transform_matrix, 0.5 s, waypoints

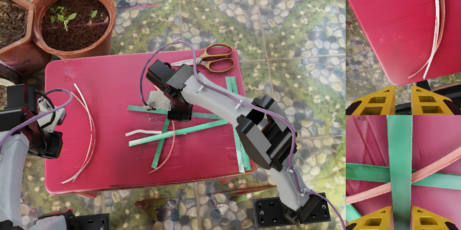R 313 -25 21, 0 -1 -100, 97 -23 0, 14. L 212 326 132, 0 0 -100, -29 -96 0, 11. Camera 0 27 1013, 30 -3 -95, -9 -100 0
right matrix: 0.232 0.973 -0.003 0.313 0.973 -0.232 -0.008 -0.025 -0.008 -0.001 -1.000 0.021; gripper: 0.014
left matrix: 0.958 -0.285 0.004 0.212 -0.285 -0.958 -0.004 0.326 0.005 0.002 -1.000 0.132; gripper: 0.011

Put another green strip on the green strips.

right matrix: 0.230 0.973 -0.007 0.314 0.973 -0.230 -0.006 -0.024 -0.007 -0.005 -1.000 0.064; gripper: 0.000
left matrix: 0.958 -0.287 -0.002 0.212 -0.287 -0.958 0.003 0.326 -0.003 -0.002 -1.000 0.131; gripper: 0.010
